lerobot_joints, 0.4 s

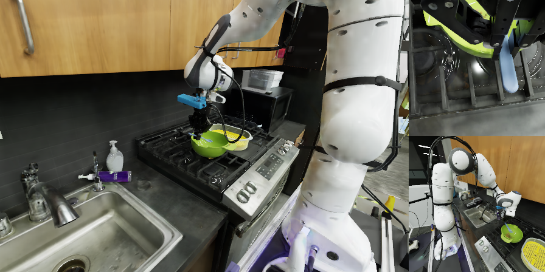R joints 2 15 -16 -129 19 140 67, 520 -102 355, 0 16 -99, -100 9 1, 14. Camera 0 515 727, 56 -72 -41, -76 -64 9
{"j1.pos": 2.3, "j2.pos": 14.8, "j3.pos": -16.2, "j4.pos": -128.8, "j5.pos": 19.2, "j6.pos": 139.6, "j7.pos": 66.8, "grip.pos": 16}

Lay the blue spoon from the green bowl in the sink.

{"j1.pos": 6.5, "j2.pos": 4.6, "j3.pos": -16.5, "j4.pos": -134.4, "j5.pos": 14.8, "j6.pos": 136.8, "j7.pos": 74.4, "grip.pos": 0}
